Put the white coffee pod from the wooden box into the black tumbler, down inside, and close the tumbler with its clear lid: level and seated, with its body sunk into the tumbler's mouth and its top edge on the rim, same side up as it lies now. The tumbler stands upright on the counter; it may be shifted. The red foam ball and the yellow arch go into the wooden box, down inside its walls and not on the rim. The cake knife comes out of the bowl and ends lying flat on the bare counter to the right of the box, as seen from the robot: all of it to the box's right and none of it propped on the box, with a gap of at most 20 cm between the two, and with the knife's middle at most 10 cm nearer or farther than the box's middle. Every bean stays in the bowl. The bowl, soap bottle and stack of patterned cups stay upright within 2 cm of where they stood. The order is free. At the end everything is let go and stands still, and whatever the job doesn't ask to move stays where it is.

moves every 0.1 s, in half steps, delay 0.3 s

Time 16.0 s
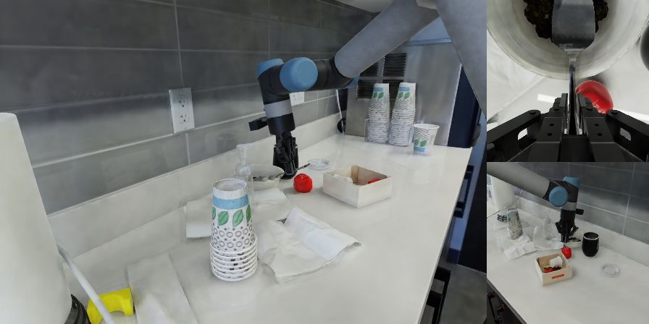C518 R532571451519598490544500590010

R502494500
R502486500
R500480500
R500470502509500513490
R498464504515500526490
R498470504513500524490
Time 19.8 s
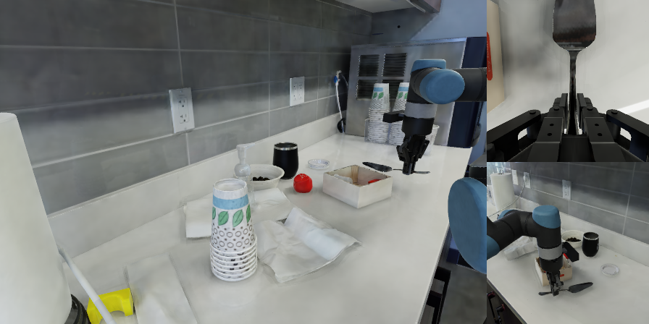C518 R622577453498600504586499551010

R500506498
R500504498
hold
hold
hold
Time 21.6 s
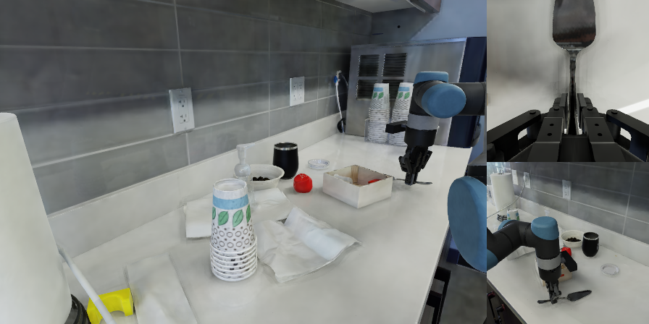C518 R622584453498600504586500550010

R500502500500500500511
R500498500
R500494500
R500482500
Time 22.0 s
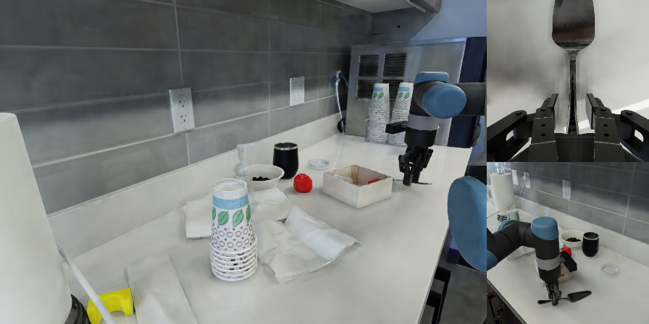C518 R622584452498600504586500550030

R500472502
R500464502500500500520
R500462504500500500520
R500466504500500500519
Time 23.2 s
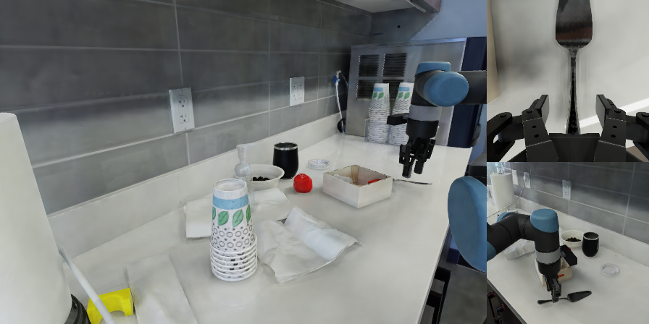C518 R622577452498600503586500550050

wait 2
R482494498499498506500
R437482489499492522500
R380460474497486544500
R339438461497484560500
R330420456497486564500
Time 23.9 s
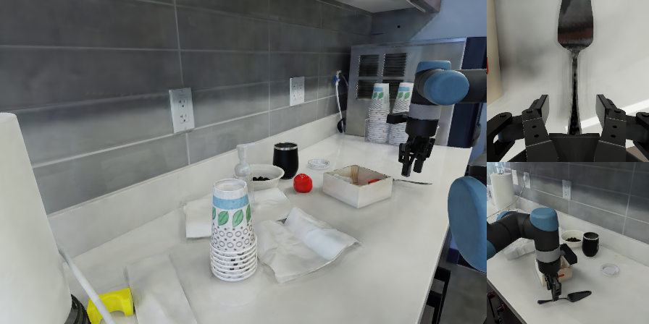C518 R618576452493600503586504552050

R352420460499490558500
R401440472499494540500
R455472485500498518500
R489494495
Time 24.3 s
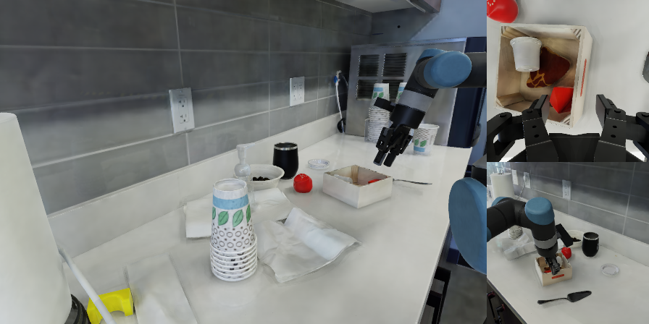C518 R590563445456590499573536558050

hold
hold
hold
hold
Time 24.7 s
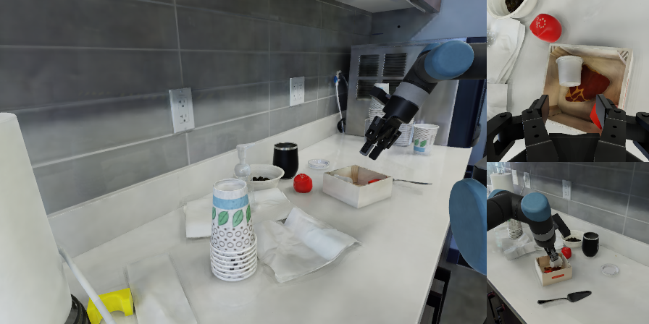C518 R584559443449586499569542559050

hold
R492512499
R486522498
R482530500
R482532500
R482532500
R486524498
R488524501
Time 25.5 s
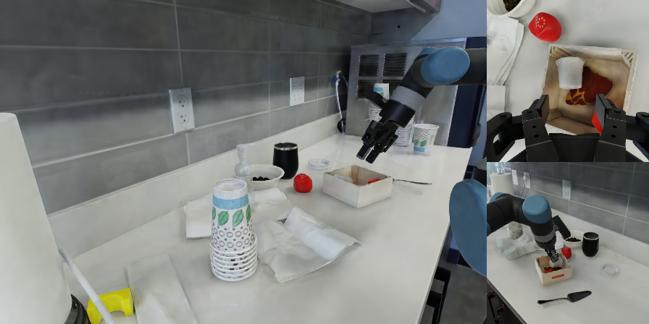C518 R581563443449586499569541559050

R486526500
R482532500
R480532498
R480532500
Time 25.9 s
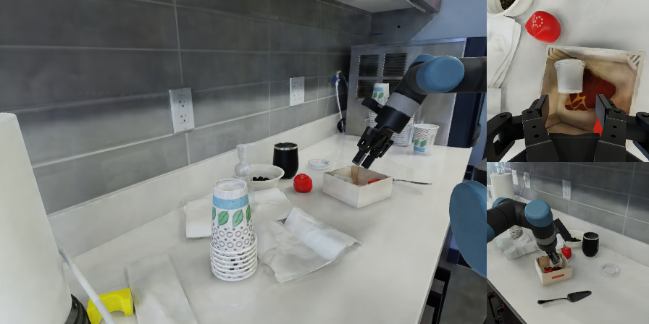C518 R579567444449586499569541559050

R486524498
R486524498
R486528496
R482532498
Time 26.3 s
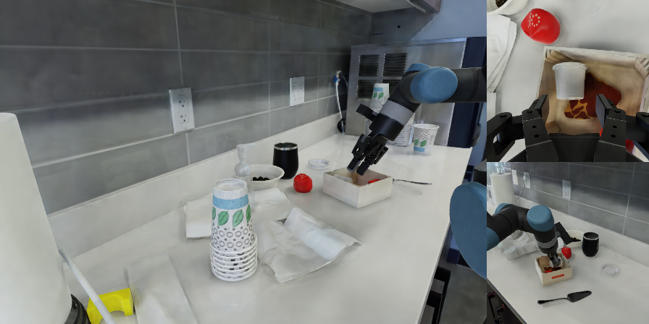C518 R576571444449586499569541559050

R484532498
R482530498
R484530496
R488520497
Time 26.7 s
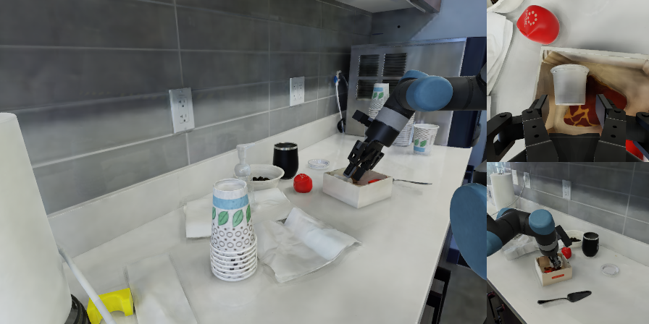C518 R573576444449586499569541559050

R494512497
R498506498
R498504498
R498504498498500502460
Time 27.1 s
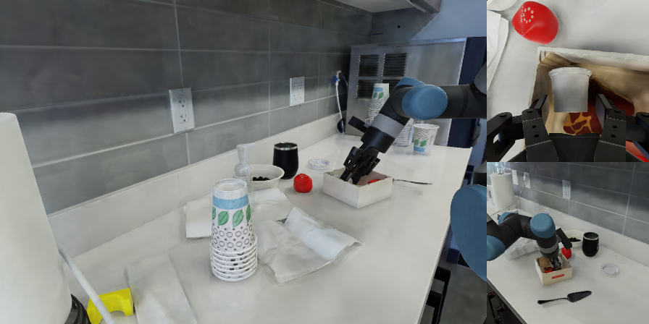C518 R571579443449586499569541559050

R500504500498500502460
R500502500500500500460
R502500502500500500466
R502500500500500500468
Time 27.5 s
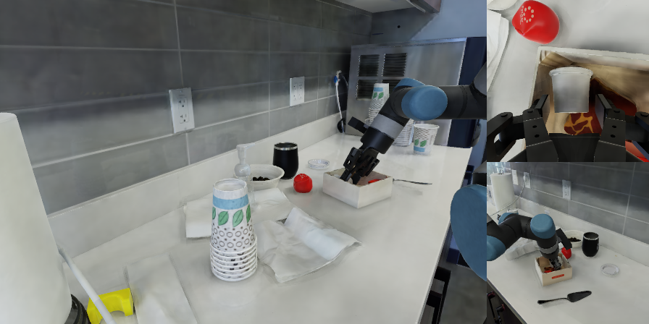C518 R571579443449586498569542559034

R502500500500500500468
R502498500500500500468
R504494500
R506484499
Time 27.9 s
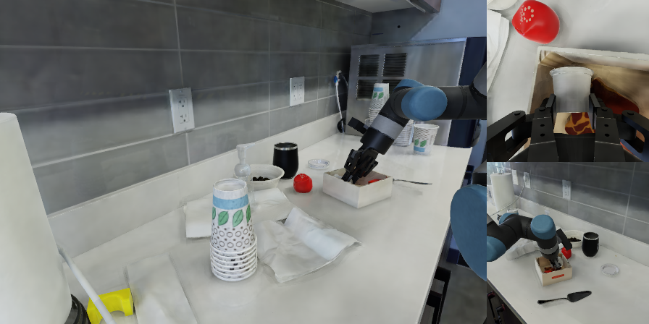C518 R571579443449586499569542559032

R510472499
R508464501
R506462503
R504462504
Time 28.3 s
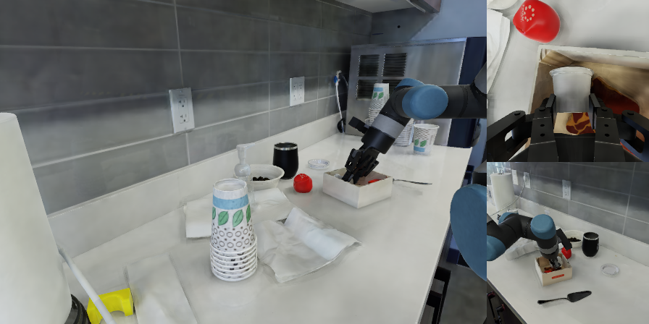C518 R572578443448586498569543559032

R504462504
R504470504
R504470504
R504468504
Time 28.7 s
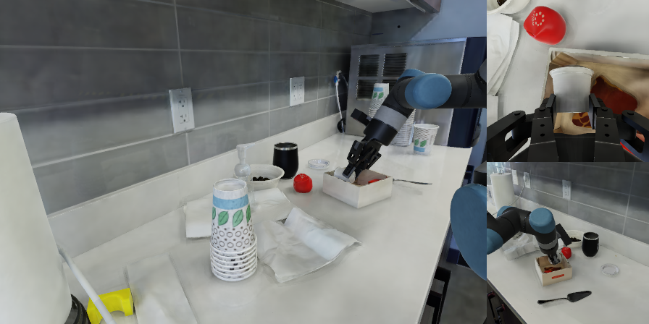C518 R572572443448586498569543559032

R504460504
R504460504
R504470504
R504482504
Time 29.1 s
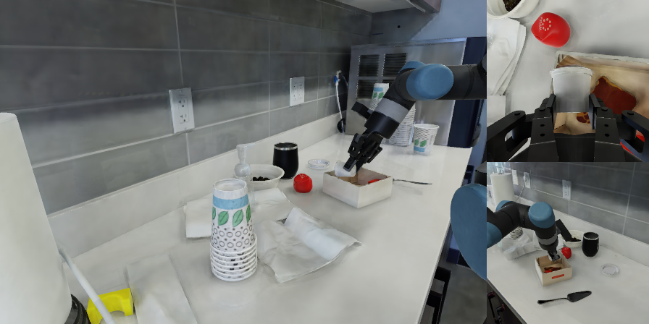C518 R573567443448586498569543559032

R502492502
R502492502
R502494502
R502494502
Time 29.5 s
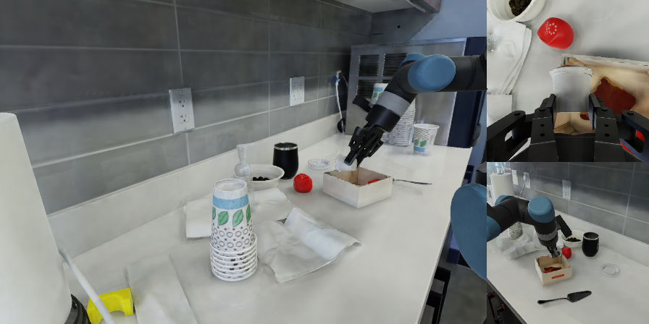C518 R573564443448586498569543559032

R502496502
hold
hold
hold
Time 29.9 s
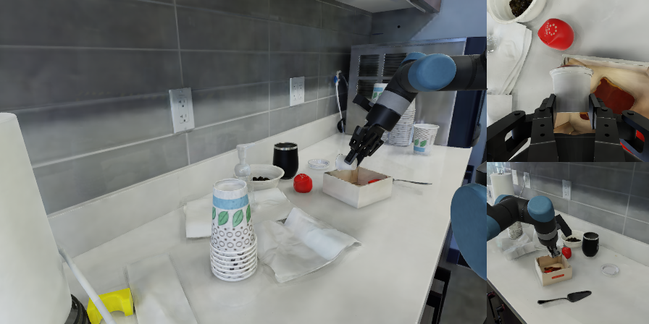C518 R573563443449586498569542559032

R499498506
R496494516494504499490
R492490531488510499490
R485486545480516496490
R479482558474520495490
R472478567468524494490
R465476574463528492490
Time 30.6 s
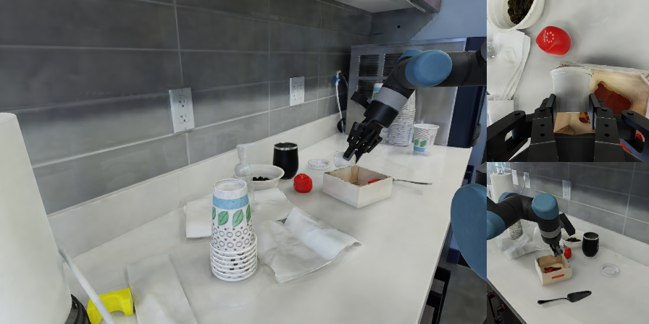C518 R572561448449586496572545553032

R457474577461532489490
R449474577457534487490
R441472574457536485490
R436474569456536481490
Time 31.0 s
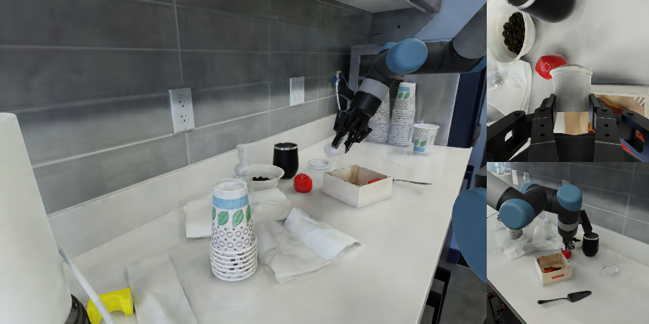C518 R567555461452587486582549529032

R430476562458536479490
R427478554458536477490
R427480542461536475490
R426484532463534473490
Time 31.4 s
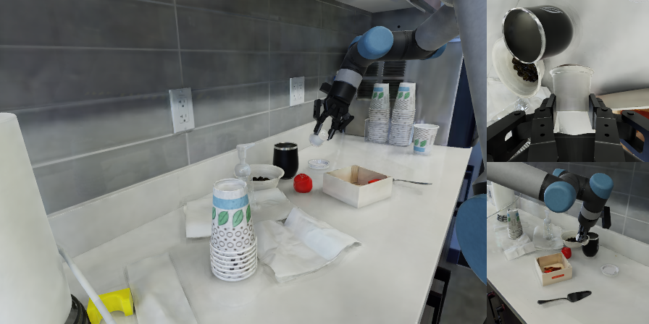C518 R556549475457587474590543497032

R429488520465532472490
R432490512469528472490
R439494505473526475490
R446498500478522477490
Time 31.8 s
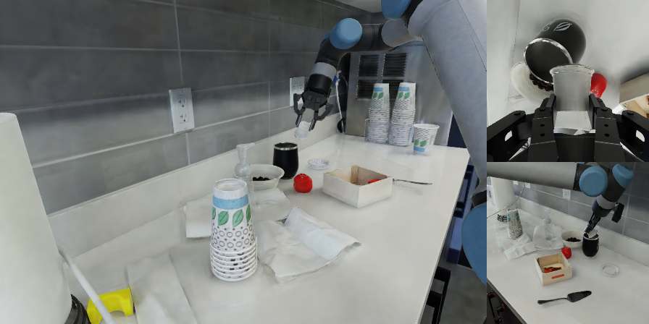C518 R544544482464586463592524468031

R456502497482518482490
R466504494486512486490
R478506495491508491490
R488508497495504495490
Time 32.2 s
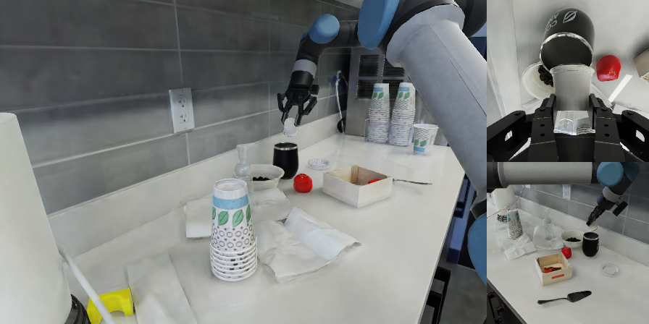C518 R534541482471585455588505452031

R494510497
R496510498
R496510498
R496510498
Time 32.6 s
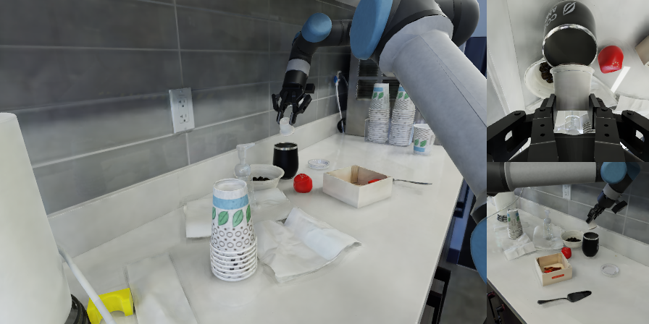C518 R532541482472584453586500449031

R496508498
R498506500
R498504500
hold
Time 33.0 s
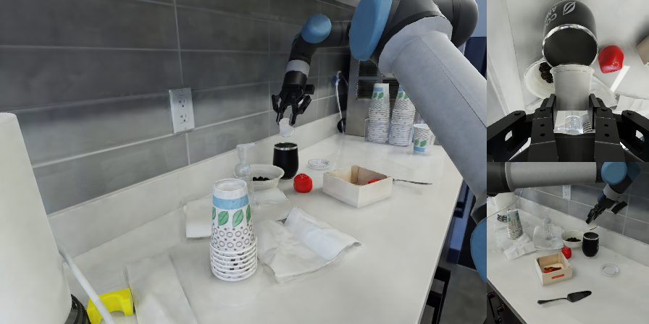C518 R532541482472584453586500449031

hold
hold
hold
R500512500
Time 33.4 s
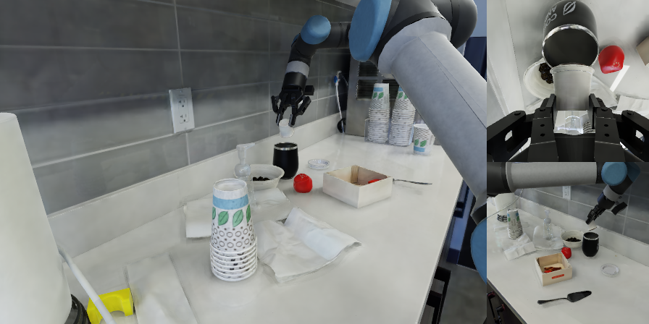C518 R532542482472584453586500449031

R500524502
R500532502
R500530502
R500532500
R500534500
R500534500
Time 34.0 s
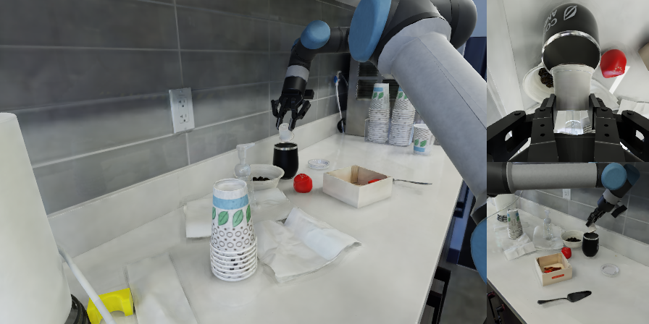C518 R531547482472584453586500449031

R500534500
R500524500
R500524500
R500528500
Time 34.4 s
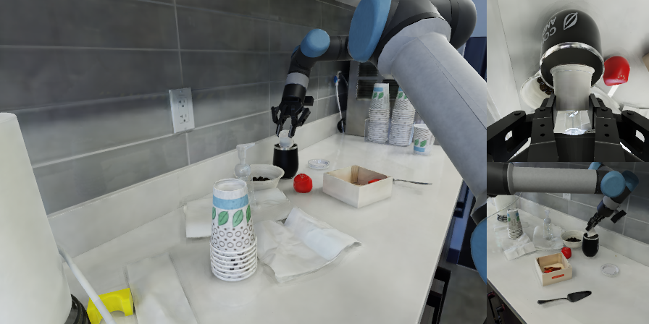C518 R531552482472584453586500449031

R500536500
R500536500
R500524500
R500512500
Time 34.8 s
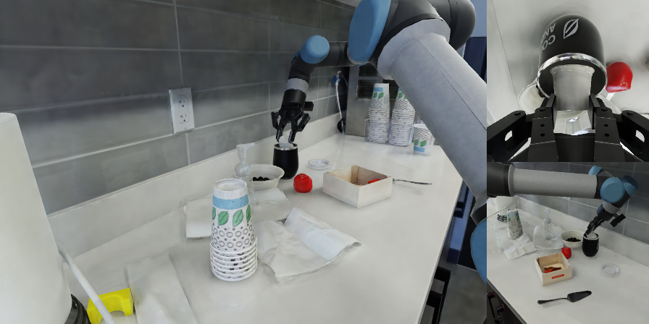C518 R531557482472584453586500449031

hold
hold
hold
R500502498500500500514
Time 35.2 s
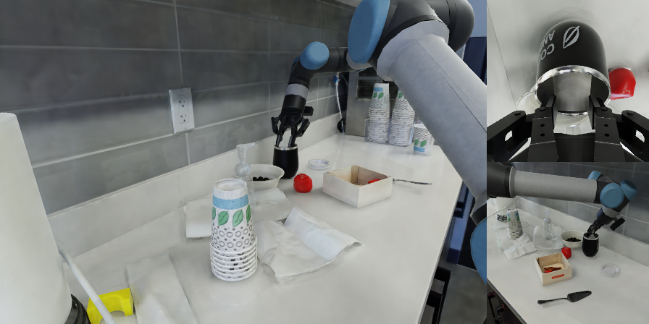C518 R531560482472584453586500449031

R500502498500500500509
R500500500500500500509
hold
hold
hold
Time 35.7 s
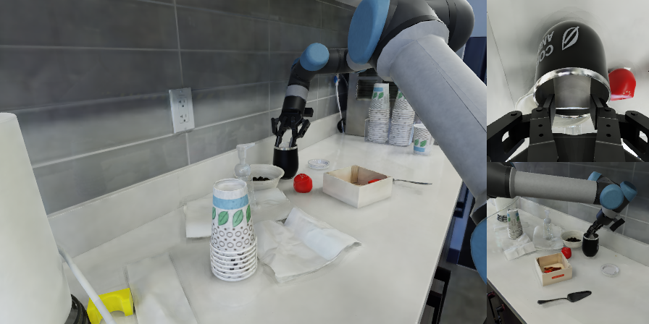C518 R531561482472584453586500449040

R500496500
R500494500
R500484500
R500476500
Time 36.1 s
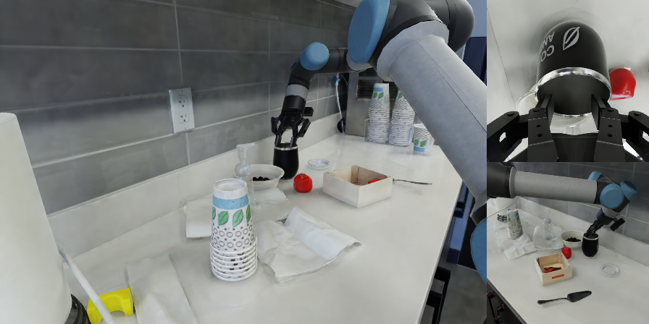C518 R531560482472584453586500449040

R500468502515500492540
R502464504530500485540
R502470502528500485540
R502468502526500485531
R502468502528500483520
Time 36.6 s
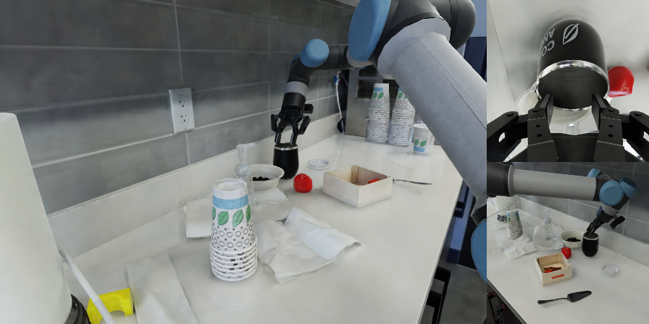C518 R531557482476588459586500449053

R502472502526500485509
R502472502526498485500
R502470502528500483500
R502472500524500487500
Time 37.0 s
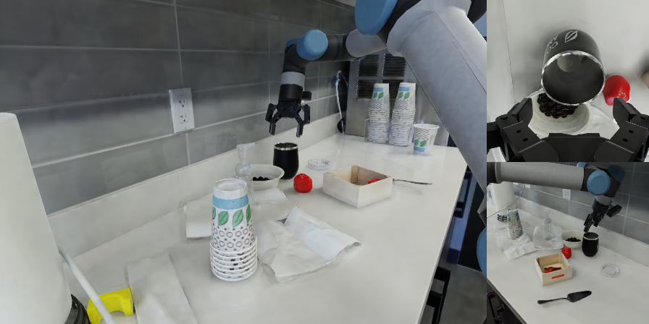C518 R532552483485596475586500449084

R504472502526500485500
R504470502530500483500
R504472500526500485500
R502482500511500493500
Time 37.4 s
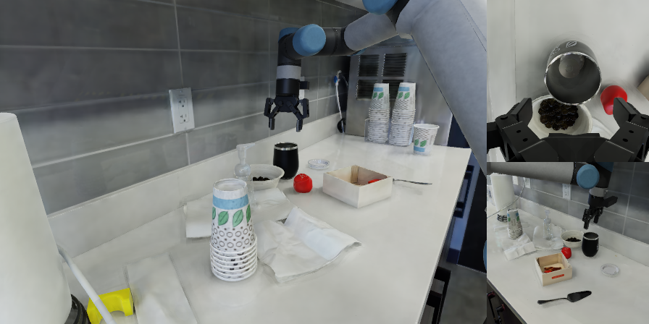C518 R532549483493599488586500449084

R502492500
R500494500
hold
hold
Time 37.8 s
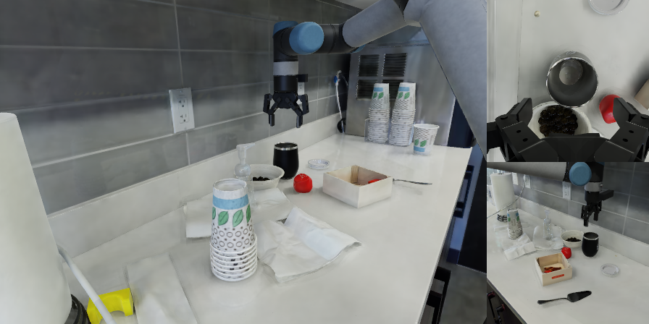C518 R532545483500600499586500449084

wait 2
R507506507502498500500
R527526525502490500500
R554554551500480500500
R580584570498470500500
R599606580498464500500
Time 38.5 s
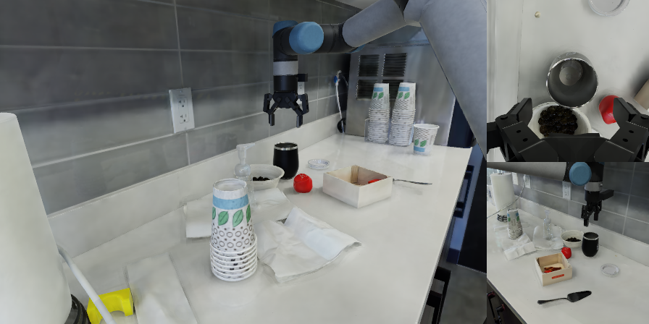C518 R533546485500600500587500451084

R611616582500462500500
R616616574500462500500
R608606561500466500500
R591590545498472500500
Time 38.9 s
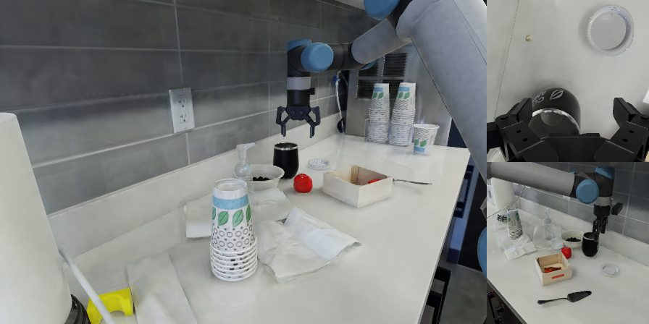C518 R549563498500600500596500471084

R559564527498482500500
R529536511498492500500
R510516503
R504512498
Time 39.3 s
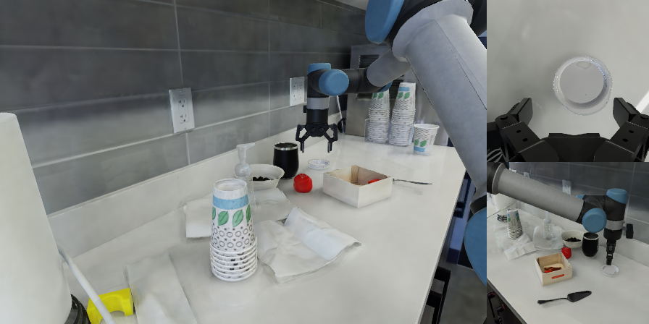C518 R566578507500600500599500489084

R504510498
R502508498
R502504500
hold
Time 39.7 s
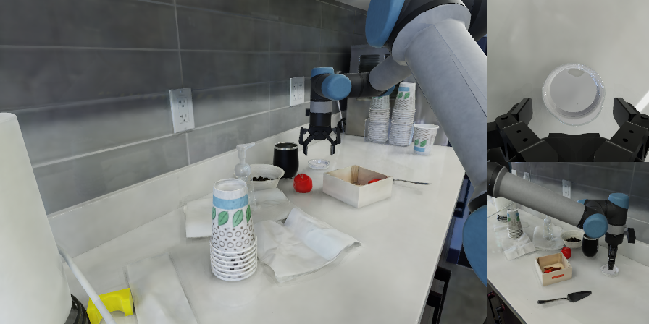C518 R567579508500600500599500490084

hold
hold
hold
R502510500
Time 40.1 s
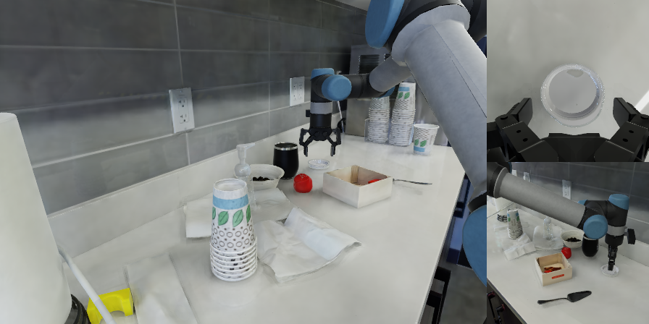C518 R567580508500600500599500490084

R502518502
R502522504
R500520504
R500518502
R500516502
R500514500
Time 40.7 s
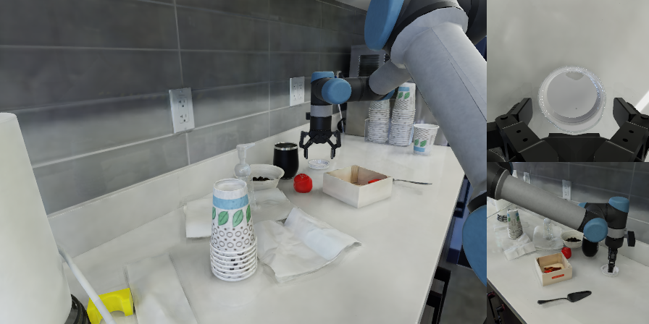C518 R567583508500600500599500490084

R500514500
R500512500
R500512500
R500510500
